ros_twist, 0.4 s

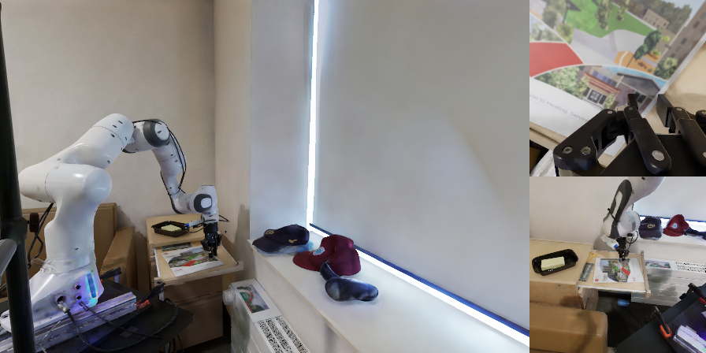R 613 -18 -27, -6 -14 -99, 100 -2 -6, 26. Camera -377 -814 531, 88 45 -13, 46 -89 1

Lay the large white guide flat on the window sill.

twist: {linear: {x: -0.046, y: 0.028, z: 0.006}, angular: {x: 0.00, y: 0.00, z: 0.00}}
gripper: {position: 0.026}
